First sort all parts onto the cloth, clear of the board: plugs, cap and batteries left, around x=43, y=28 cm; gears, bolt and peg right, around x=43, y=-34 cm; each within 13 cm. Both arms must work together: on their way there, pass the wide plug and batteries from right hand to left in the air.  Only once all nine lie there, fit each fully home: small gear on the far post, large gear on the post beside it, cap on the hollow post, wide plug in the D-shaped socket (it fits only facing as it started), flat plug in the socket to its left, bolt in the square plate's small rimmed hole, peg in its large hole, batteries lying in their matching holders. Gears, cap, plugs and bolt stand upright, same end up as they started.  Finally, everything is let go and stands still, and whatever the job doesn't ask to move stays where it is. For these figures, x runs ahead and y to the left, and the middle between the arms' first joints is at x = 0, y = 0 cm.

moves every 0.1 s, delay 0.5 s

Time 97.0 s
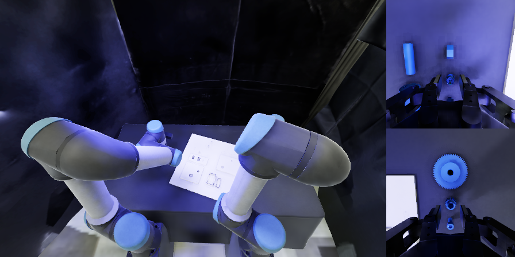C548 R593719393500600500594500466031 L448725394500600500594500466014

L528469506493501502490
L551469511489500504490
L563473512487500505490
L575483515485500506490
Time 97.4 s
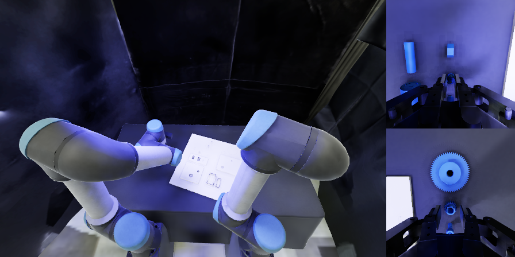C548 R593723393500600500594500466031 L448723394500600499594500466012

L576489514485501505490
L577499514485501505490
L576503513485501505490
L564511511486500506490
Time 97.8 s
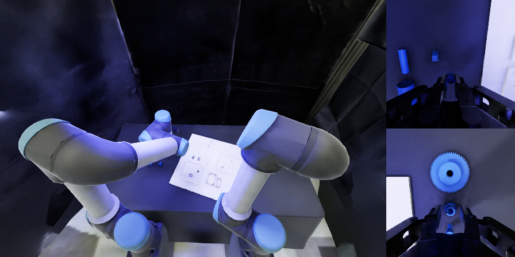C548 R593723393500600500594500466031 L463713397495599486594500466012

L554514509488500505490
L533515505492500503490
L520514502495501501490
L507508500
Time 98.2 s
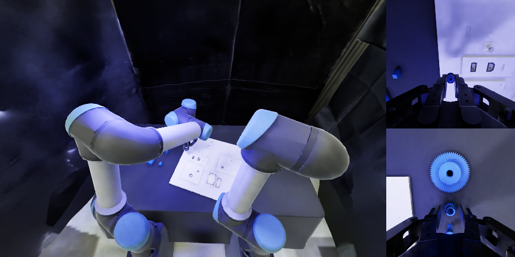C548 R593723393500600500594500466031 L490711402488594467594500466012

L505503500
L503499500
L503499500
hold
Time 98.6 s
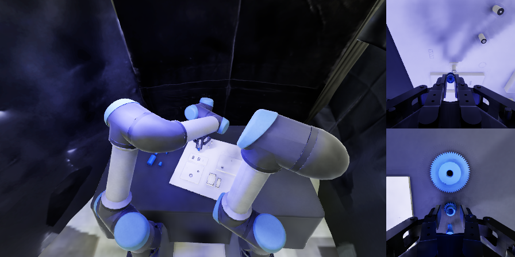C548 R593723393500600500594500466031 L503717405484589456594500466012

hold
hold
hold
hold
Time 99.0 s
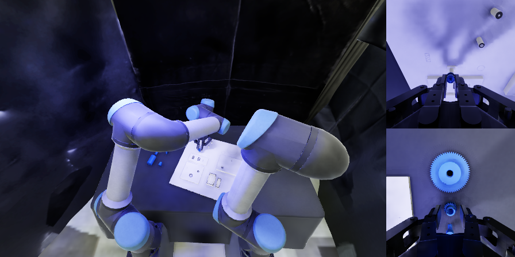C548 R593723393500600500594500466031 L504717405484588456594500466012

L499502499
L499504498
L499504498
L499504498
L499503498
L498502497
L498501497
L498501497
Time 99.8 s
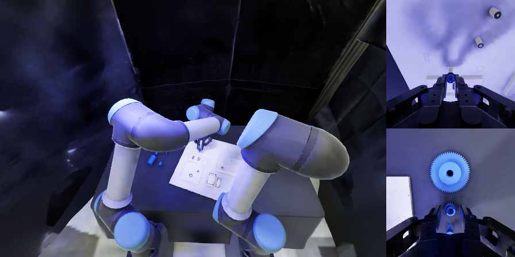C548 R593723393500600500594500466031 L505718404484588456594499465012

L499500497506500498490
L499500497511500496490
L499499497516499494490
L498499497517499494490
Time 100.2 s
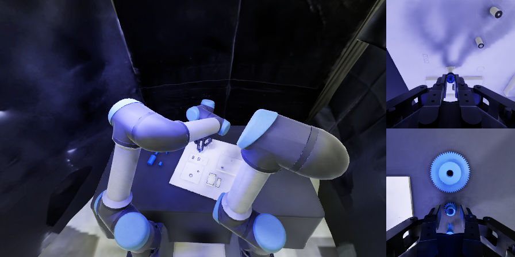C548 R593723393500600500594500466031 L504719404484588456594500465012

L498499497518500493490
L498499497518500493490
L499500497517500494490
L499500498516499495490
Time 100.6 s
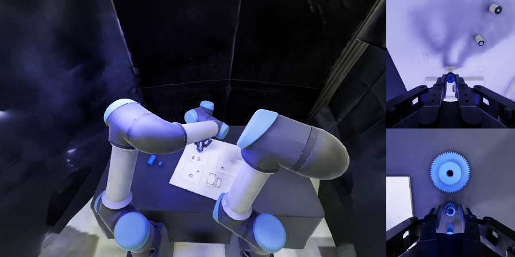C548 R593723393500600500594500466031 L504719403488593465594500465012

L499500499512500496490
L499499499509500496490
L499498500505500498490
L500498500
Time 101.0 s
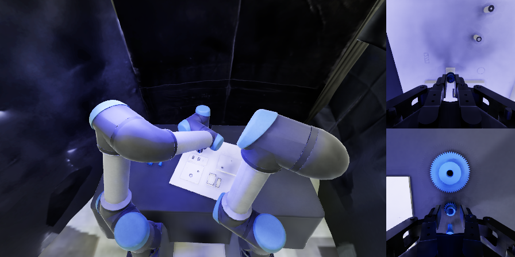C548 R593723393500600500594500466031 L504720402496599487594500466012

hold
hold
hold
hold
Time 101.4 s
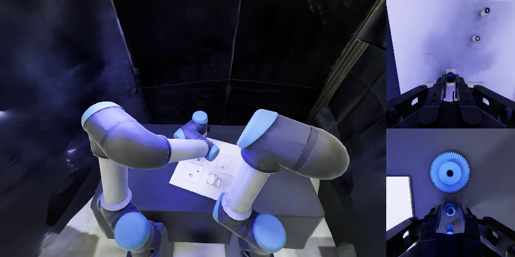C548 R593723393500600500594500466031 L504720402500600500594500465012

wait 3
R500499500501500500469 L499500500
R500498500501500500469 L499501500
R500497500500500500470 L499501500500500500514
R501497500500500500485 L500501500500500500512
R500491501500500500486 L499495500500500500512
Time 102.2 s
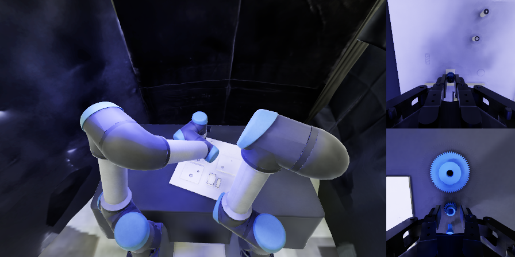C548 R593723393500600500594500466031 L504720402500600500594500466012

R498486503501500500486 L499488500
R485477508503500499490 L485480496
R473472513504500498490 L471476492
R453472521506500497490 L448479485
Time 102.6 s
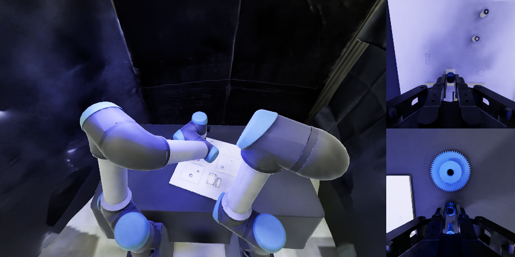C548 R593723393500600500594500466014 L504720402500600500594500466020

R442477526506500497490 L435486482
R431484530507500498490 L424494479
R431487531507500498490 L423498479
R430493531507500498490 L424504478
